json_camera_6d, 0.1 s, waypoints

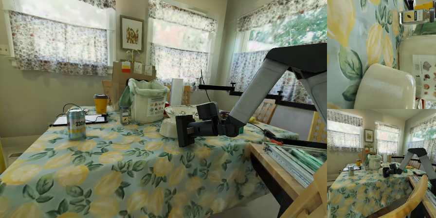R 80 98 649, -70 16 70, -11 -99 11, 74. Camera 276, 7 -97 -22
{"arm": {"position": [0.080, 0.098, 0.649], "rotation": [-0.704, -0.001, -0.710, -0.111, -0.988, 0.112], "gripper": 0.074}}

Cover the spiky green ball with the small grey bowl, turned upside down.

{"arm": {"position": [0.094, 0.099, 0.635], "rotation": [-0.716, -0.011, -0.698, -0.079, -0.992, 0.096], "gripper": 0.074}}
